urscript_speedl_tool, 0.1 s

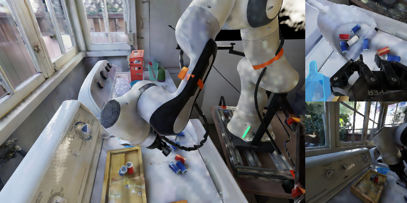R 51 489 423, 45 80 40, 61 6 -79, 40. Camera 558, 0 54 84, 100 0 0

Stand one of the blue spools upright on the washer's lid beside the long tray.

speedl(in_tool([-0.002, 0.002, 0.032, 0.02, 0.08, -0.06]), a=5)
rq_move(136)
